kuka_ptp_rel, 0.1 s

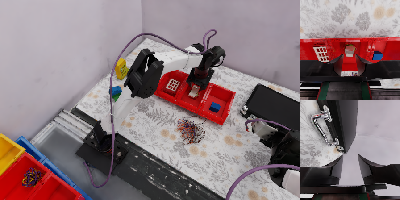R joints 7 80 23 33 15 -83, 372 -342 113, 91 -17 -38, 37 -7 93, 51. L joints -29 132 119 -54 -12 -25, 459 74 78, 43 0 -91, -2 -100 -1, 44. Camera -118 8 706, 50 29 -81, 50 -86 0

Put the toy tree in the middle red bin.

R: GRIP(50.1)
L: PTP_REL {A1 0.23, A2 -0.63, A3 2.12, A4 -2.79, A5 0.11, A6 0.31}
L: GRIP(61.7)
